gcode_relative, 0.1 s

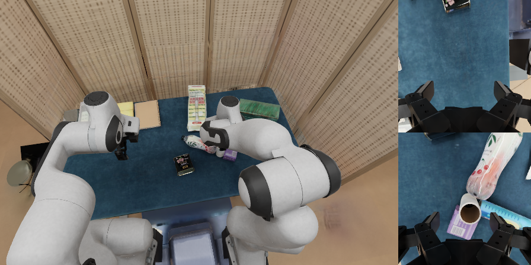R 439 -164 158, 0 1 -100, 100 4 0, 72. L 339 254 322, 2 0 -100, -100 0 -2, 85. Camera -90 -18 1133, 52 -3 -85, -5 -100 1

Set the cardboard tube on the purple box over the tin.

T1 G91 G1 X1.6 Y-1.5 Z-0.7 A0.0 B0.0 C-0.3 S72.1
